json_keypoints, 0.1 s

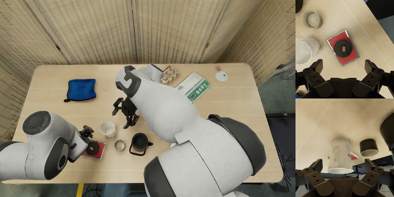R 449 111 95, -46 58 -68, -78 -62 0, 85. L 331 260 152, 0 0 -100, -73 68 0, 85. Camera 189 -24 895, 43 -1 -90, -5 -100 -1
{"right": {"points": [504.3, 42.2, 175.7, 490.6, 144.0, 94.5, 408.4, 79.0, 94.6]}, "left": {"points": [330.5, 259.8, 272.4, 292.5, 295.7, 152.3, 368.9, 223.9, 152.4]}}

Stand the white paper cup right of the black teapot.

{"right": {"points": [517.8, 48.8, 169.9, 493.8, 151.4, 92.2, 417.2, 80.1, 92.3]}, "left": {"points": [330.8, 259.7, 272.4, 292.5, 295.8, 152.4, 368.9, 223.8, 152.3]}}
